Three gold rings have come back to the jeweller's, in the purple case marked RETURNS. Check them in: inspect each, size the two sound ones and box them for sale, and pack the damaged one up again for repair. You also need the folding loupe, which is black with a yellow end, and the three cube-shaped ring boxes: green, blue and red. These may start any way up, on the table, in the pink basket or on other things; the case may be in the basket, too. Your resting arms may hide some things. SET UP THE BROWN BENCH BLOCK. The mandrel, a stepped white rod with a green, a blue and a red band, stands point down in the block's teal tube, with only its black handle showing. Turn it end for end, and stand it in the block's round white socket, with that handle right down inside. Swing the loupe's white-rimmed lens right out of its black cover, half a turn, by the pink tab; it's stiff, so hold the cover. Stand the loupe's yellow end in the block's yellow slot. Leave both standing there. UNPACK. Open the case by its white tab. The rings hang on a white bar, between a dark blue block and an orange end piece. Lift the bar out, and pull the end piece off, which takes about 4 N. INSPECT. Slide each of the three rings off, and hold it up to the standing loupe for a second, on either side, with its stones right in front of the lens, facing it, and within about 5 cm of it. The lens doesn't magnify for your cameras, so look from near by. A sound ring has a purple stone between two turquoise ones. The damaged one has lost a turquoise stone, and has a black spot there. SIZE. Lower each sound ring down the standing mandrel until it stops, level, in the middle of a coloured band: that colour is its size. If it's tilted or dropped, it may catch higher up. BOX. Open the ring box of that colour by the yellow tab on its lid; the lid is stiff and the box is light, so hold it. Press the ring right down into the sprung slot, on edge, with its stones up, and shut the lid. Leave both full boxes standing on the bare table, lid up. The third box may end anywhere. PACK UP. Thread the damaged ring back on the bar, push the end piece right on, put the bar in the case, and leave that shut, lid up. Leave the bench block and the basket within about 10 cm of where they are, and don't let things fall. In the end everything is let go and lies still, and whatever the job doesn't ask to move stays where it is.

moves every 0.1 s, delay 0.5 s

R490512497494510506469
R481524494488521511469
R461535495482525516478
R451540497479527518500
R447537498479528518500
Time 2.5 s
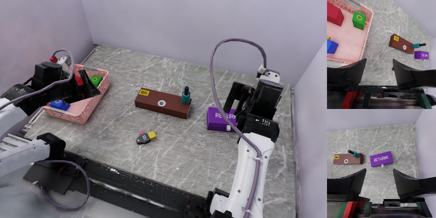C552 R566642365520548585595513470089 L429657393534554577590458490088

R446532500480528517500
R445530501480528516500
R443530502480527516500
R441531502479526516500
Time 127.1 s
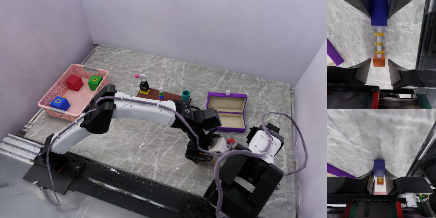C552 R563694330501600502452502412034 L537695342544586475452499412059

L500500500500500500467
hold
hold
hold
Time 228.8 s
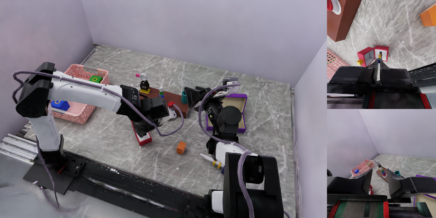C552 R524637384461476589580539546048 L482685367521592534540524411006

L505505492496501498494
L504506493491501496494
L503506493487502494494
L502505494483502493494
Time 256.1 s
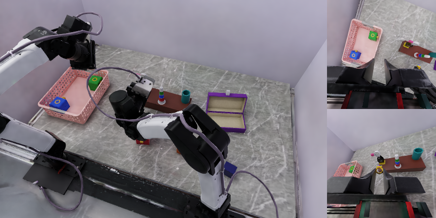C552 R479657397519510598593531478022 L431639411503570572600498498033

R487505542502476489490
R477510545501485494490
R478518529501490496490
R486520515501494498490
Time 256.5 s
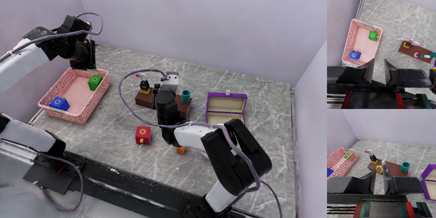C552 R498655397486510599598513512023 L431639411503570572600498498033

R491510506503495499490
R493498504505496500490
R494495503505496500490
R494498502504496499490
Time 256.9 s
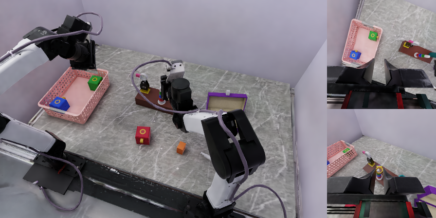C552 R499658409470513595595505529023 L431639411503570572600498498033

R494500501503496499490
R494501501502496499490
R495502501501496499490
R496502500501497499490
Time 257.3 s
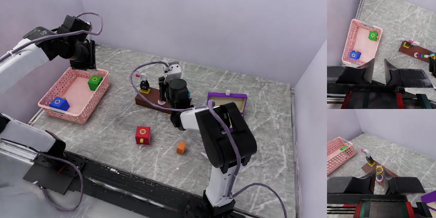C552 R498662411469514594595504530023 L431639411503570572600498498033

R498501500
hold
hold
hold
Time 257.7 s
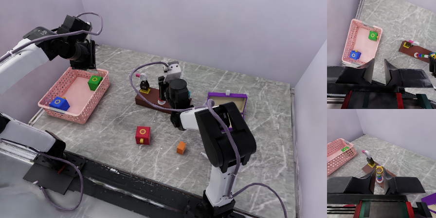C552 R498661411468512594595504532023 L431639411503570572600498498033

R502502500
R502502500
R502502500
R501502500
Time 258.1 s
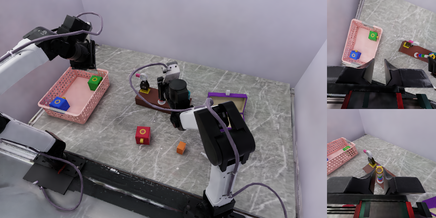C552 R496661411465511593594502535023 L431639411503570572600498498033

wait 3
R501501500
hold
R500503499
R499505497501500500490
R499508497
R498509498
R498504500
R497502501501499500490
R498504501
R498502501
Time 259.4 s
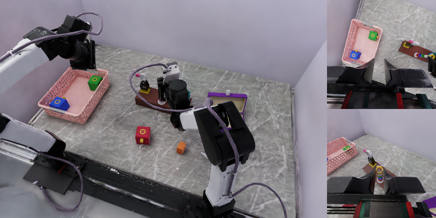C552 R496662411465511593594502535023 L431639411503570572600498498033

R498500500
R498498500
R498496500
R498496500
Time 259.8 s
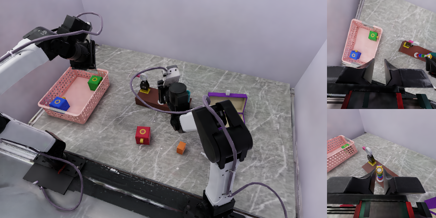C552 R496665411465512593594502535023 L431639411503570572600498498033

R498497500
R499497500
R499498500
hold
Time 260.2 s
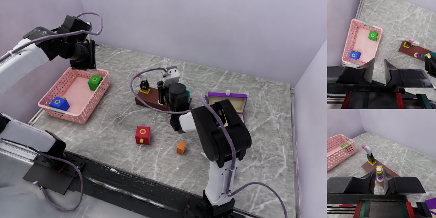C552 R496666411465512593594502535023 L431639411503570572600498498033

hold
hold
hold
R499501498
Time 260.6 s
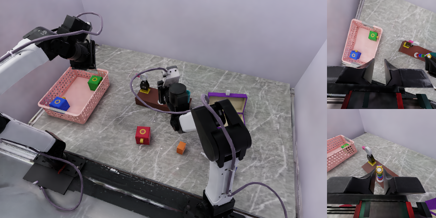C552 R496666411465511593594502535023 L431639411503570572600498498033

R499503496501500500490
R500505496
R501506497
R501506499
R501509499
R501512499
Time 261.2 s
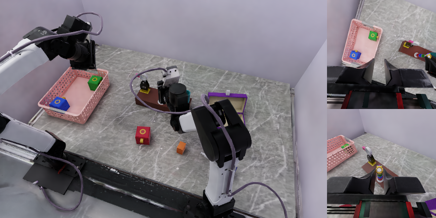C552 R496666411465511593594502535023 L431639411503570572600498498033

R501513499
R501514499
R500515499497500500490
R500515499497500499490
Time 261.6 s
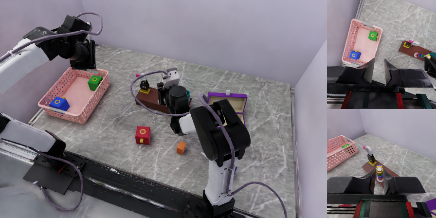C552 R496666410465509593594502535023 L431639411503570572600498498033

R500516500496500499490
R500516501496500499490
R500514501497500500490
R500511501
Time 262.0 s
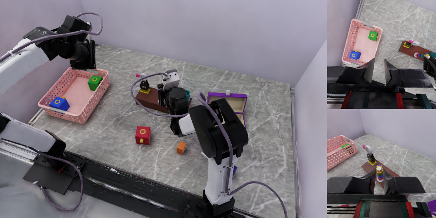C552 R496668410465508593594501535023 L431639411503570572600498498033

R500506501
R500504500
R500504500
R500504500
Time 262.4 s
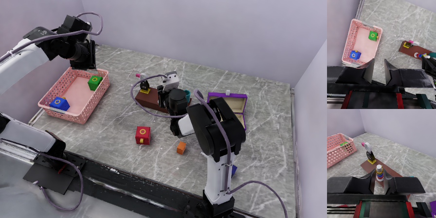C552 R496671411465509593594501535023 L431639411503570572600498498033

R500504500
R500504500
R500503500
R500504500
R500503500
R500503500
R500503500
R500503500
R500503500
R500503500
R500503500
R500503500
R499503500
R499503500
R499503500
R500503500
R500503499
R500503499
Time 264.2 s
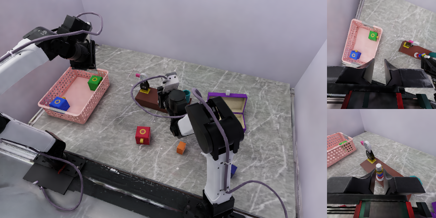C552 R496672411465510593594502535023 L431639411503570572600498498033

R500503499
R500503499
R500503499499500499518 L499510506495490492538
R500503499499500499518 L497519513490479484538
R504500490500500500517 L492531522485469478528
R507487484504501502500 L492536526482464474500
R510476477508501503500 L492534528482462472500
R512466475510501503500 L494529529484461471500
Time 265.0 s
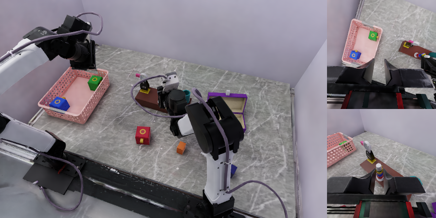C552 R496672411465510593594502535023 L430639411503570572600498498038

R508454486514501504500 L495525530485461471500
R504451496515501505500 L495526529484461472500
R501456504515501505500 L495527529484461472500
R501462504513501504500 L494528529483460473500
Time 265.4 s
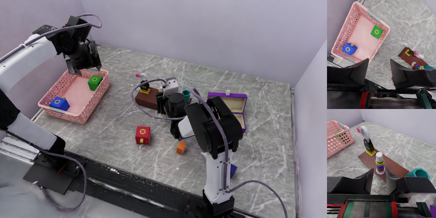C552 R496681408464520591593503536039 L426648417494578562596489524071

R501463504513501504500 L494528530484462474500
R501463504513502504500 L493527532485464475500
R501464505513502504500 L496526525490474481500
R501468505511502503500 L500525518493483487500
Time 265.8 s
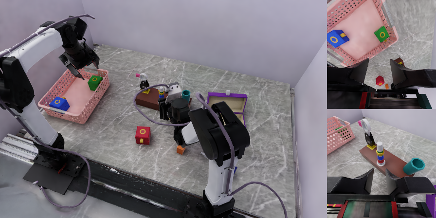C552 R499681400464522591593503536039 L420660427491589544575477563071

R501478504508501502500 L505521508497492492500
R501489503505501501500 L509520507499496495500
R501497502 L509515504500498496500
R502502501 L508511502499499497500
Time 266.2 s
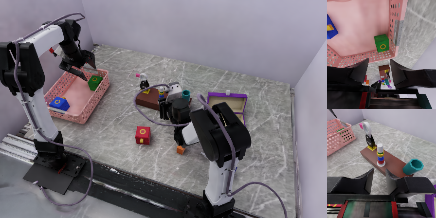C552 R499679400464519591593503536039 L413673439498597524536478591071

R502505500 L507506501499500497500
R502507500 L507502501500500497500
R501507500 L507502500499500497500
R501506500 L507502499499500497500
